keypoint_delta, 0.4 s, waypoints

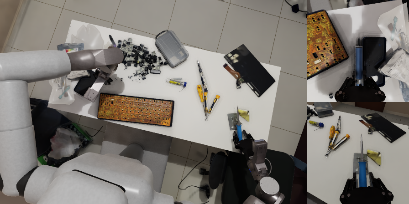R 390 989 -55, -13 62 77, 98 0 17, 35. L -261 1001 194, -40 91 -11, -82 -30 49, 19. Camera 1024, -1 100 9, 100 1 0

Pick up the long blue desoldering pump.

R500500500495500499504500501 L510500494489496506511504493
